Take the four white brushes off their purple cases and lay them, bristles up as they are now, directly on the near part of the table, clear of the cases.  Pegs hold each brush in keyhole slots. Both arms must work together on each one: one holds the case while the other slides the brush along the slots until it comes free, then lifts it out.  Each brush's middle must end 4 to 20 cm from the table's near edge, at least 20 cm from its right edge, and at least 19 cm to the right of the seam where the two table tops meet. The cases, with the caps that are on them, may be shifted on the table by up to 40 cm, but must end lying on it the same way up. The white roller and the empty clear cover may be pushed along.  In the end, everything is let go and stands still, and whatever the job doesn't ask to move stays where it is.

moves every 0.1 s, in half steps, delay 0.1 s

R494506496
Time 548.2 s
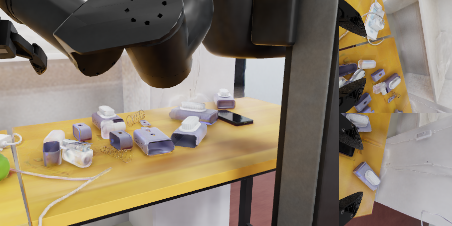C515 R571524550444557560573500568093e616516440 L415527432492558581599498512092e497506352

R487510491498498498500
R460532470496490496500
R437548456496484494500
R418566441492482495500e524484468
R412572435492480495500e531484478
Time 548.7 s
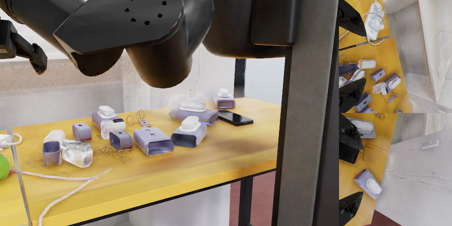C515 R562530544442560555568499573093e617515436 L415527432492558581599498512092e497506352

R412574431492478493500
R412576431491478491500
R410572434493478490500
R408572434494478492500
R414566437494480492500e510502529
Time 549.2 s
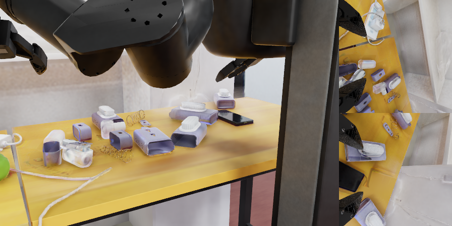C515 R540548529438567541554499584093e621514434 L415527432492558581599498512092e497506352

R422560443494482492500e508504538
R450538463498488496500
R471520480498494498500
R492508495
Re507500510
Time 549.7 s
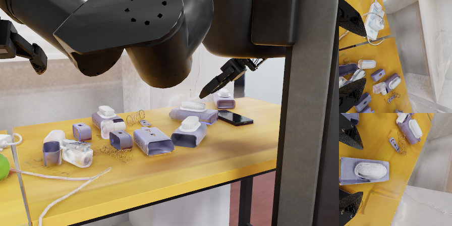C515 R526559519437571532545501589093e621514439 L415527432492558581599498512092e497506352

Re508498507
hold
hold
hold
R496518504
R493536508
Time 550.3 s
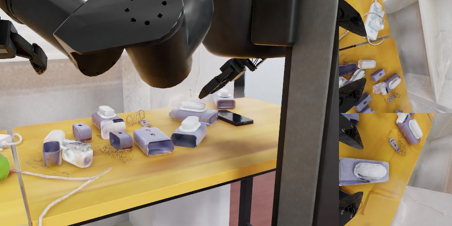C515 R526559519437571532545500589093e621515440 L415527432492558581599498512092e497506352

R489558509
R485566511
R486562507e501502514
R488552505e505500520
R492534504
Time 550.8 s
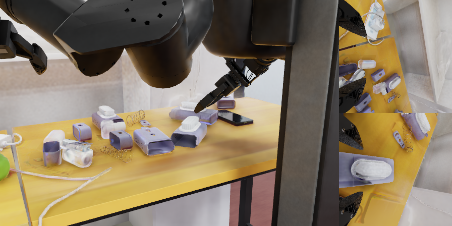C515 R523572522437570532546500589093e620515442 L415527432492558581599498512092e497506352

R494522500
R496510500502502500461
R498506500500502500461e513496513
R498504496500500500467e515496515
R502502500500498500480
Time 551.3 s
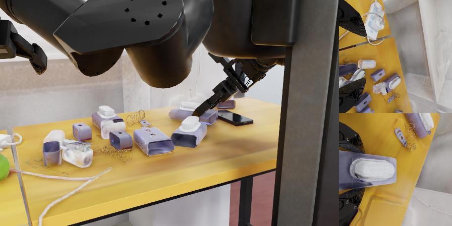C515 R521576522437570533546500589074e621515444 L415527432492558581599498512092e497506352

R502502498500500500480
R502502498500500500480
hold
hold
hold
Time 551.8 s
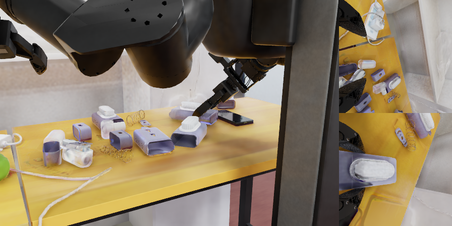C515 R521576522437570533546500589074e622515445 L415527432492558581599498512092e497506352

R502498500500500500506 L508502505500502500495
R502494498 L515504511500506500495
R501486488500486498500 L546516531498518500495
R499478480500474500500e541486544 L571524548496528500492e496474468
R496480470502456502500 L592530562496534498492e488468461
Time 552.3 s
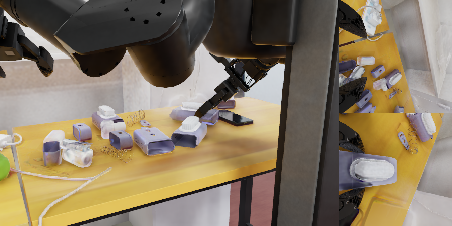C515 R522576520436571528540500592074e625514448 L420529436498559581600498504088e497505351

R495486458502444502500 L602534562494538500492
R501498456502440498500 L608534567494540500492
R501498454502440500500 L604534568494538500492
R499502458502442500500 L605532570496540500492e445488491
R501510460502446500500 L607532569496540500492e436492500
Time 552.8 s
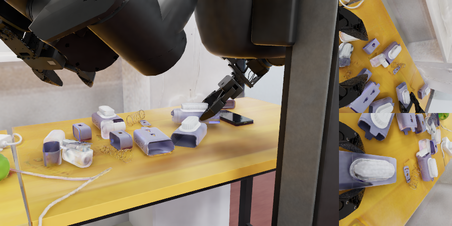C515 R522574508429570493491500600074e636507465 L444537453522562575596499472075e490501346

R500512476502464500500 L608534565496540500492
R499514488500480498500 L606532567496540500493
R498506494500490500500 L604532568496540502495
R496502500 L603530570498540502500
L604530568498540502500
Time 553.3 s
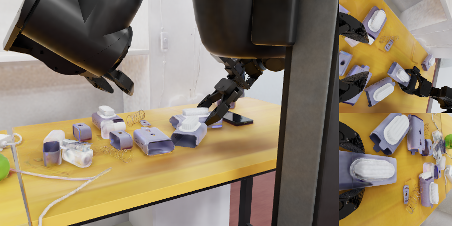C515 R522576502433571477467500594074e635505474 L470545470545565561581499441066e473503353

L602532568496538504500
L602532568496538504500
L602530568498540502500
L602530568498540502500
L601530570498540504500
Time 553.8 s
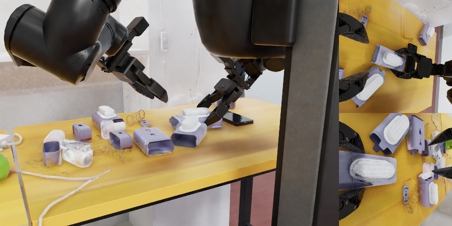C515 R522576502433571477467500594074e635505474 L495553487560569541557499418065e460509375

L596526564500536504500
L588524559500532504500
L559516538500522502500
L531508522500512502500
L508506507
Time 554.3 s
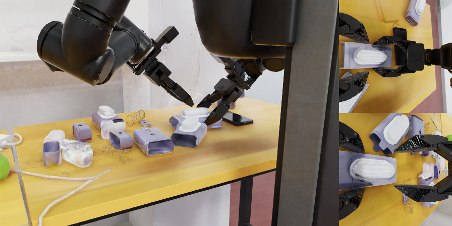C515 R522576502433571477467500594074e635505474 L515559500567570524534500406065e461513399

L506500504
hold
hold
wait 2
R502500500500500500490 L504506502500500500488
L510514503500500500488
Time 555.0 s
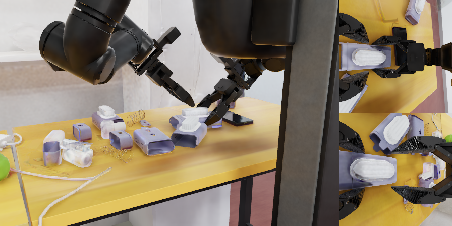C515 R522576502433571477467500594074e635505474 L516559500567571523533500406064e461513401

L516520505500500500490
L518524507
L516522505500502498490
L514520505500502498491
L508514503500500500493
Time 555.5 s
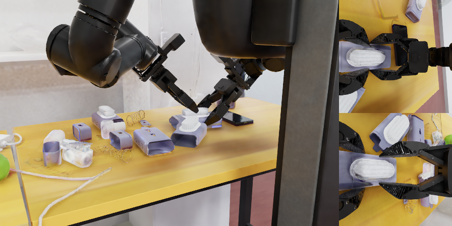C515 R522576502433570477467500594074e635505474 L519564502567571523532500405049e463514402

L508508501
L504504502500500500469
L502502500500500500469
L500500500500500500476
L500500500500500500487
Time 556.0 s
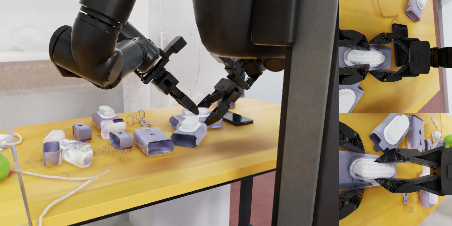C515 R522576503433570477467500594074e635505474 L520566502567571523532500405027e464515403

L502500500500500500487
L502500500500500500487
hold
L502500502
L504500502
L508500503
L508500503
L506500502
L504498500
L500494500
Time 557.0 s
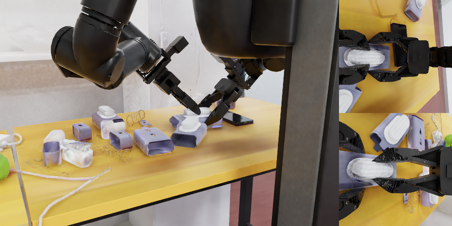C515 R522576503433571477467500594074e635504474 L521566503567571523532500405027e465515404

L500496500
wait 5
L498498502
L498498504
L498498504
hold
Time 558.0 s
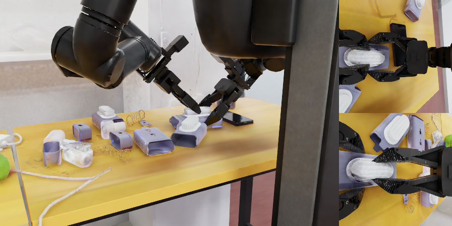C515 R522576503433571477467500594074e635504474 L522565503567571523532500405027e465515404

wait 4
L500498500
L500496500
L500494500
L500490500
L500490500
L500492502
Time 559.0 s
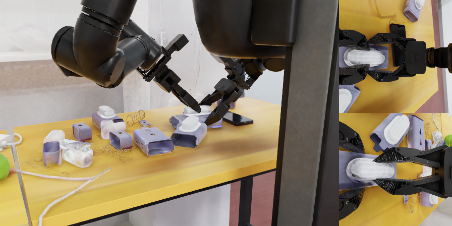C515 R522576503433571477467500594074e635504474 L522564503567571523532500405028e465515404

hold
hold
hold
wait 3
R500500500500500500519 L500492498
R500500500500500500519 L500486498
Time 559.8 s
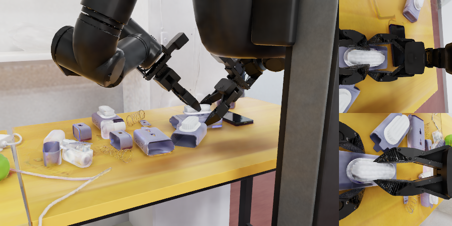C515 R522576503433571477467500594075e636504474 L522563503567571523532500405028e464515404

R500490502500500500515 L493470484
R500480504500500500507 L486458469500498500490
R504448502502496500500 L474470432500494500490
R510422499502492500500 L466488400500494500490
R501420484504472498500 L458500380498494500490
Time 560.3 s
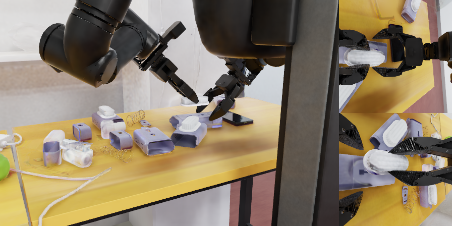C515 R524571502435572475466501594092e636503476 L518555494566570525534501406028e461513395

R494432468507456492500 L456502377498494500490
R483458459509448491500 L456504375498492500490
R477480451511442491500 L456504375498492500490
R477494449511440491500 L456504373498494500490
R473494450512440493500 L454506373498494500490
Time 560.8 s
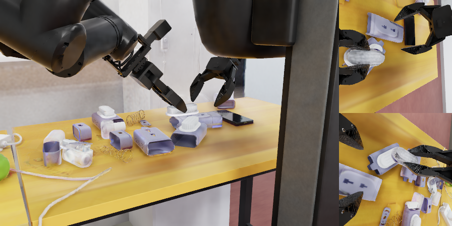C515 R523561491456578456430501571092e630500489 L507555464565570529540501408028e457500361

R475496453514444493500 L454522371496492502490
R475496453514446495500 L454536371496492502490
R482496467508460498500 L456554369496492500490
R489496481506476498500 L452568369494490500490
R494498496504490500500 L457568382494492500490
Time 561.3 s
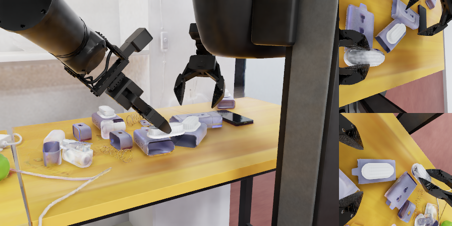C515 R518560480482584449406501535092e615502498 L497562434563570533545502411028e462478337

R494496498 L464560400496492500490
L478544439496494500490
R498496502e501486516 L490534467
R498496502e501484520 L499518492
R502498504 L502510496
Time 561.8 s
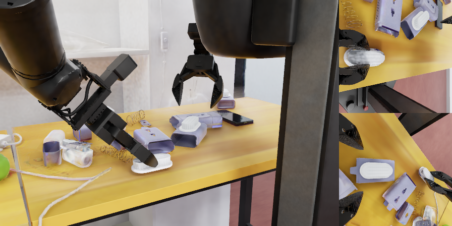C515 R517560479483585450405500532092e613501499 L490573418561571534549500413028e467472332

L502504500500500498530
L502502498500500498530
L502500498500500500525
L504500498500500500510
hold
